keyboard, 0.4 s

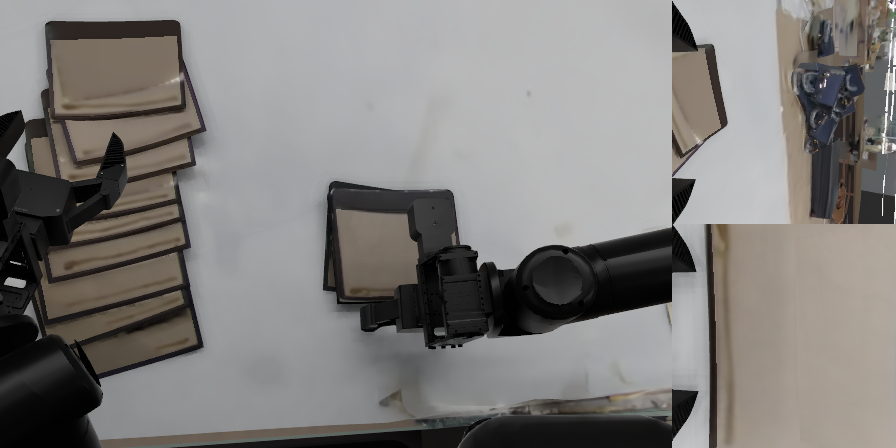R 259 861 133, 0 100 1, 100 0 7, 89. L -161 667 311, 18 29 94, 98 -3 -18, 94. Camera 863, 18 94 30, 98 -19 0

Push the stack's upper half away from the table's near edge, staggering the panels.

R> f5 x1
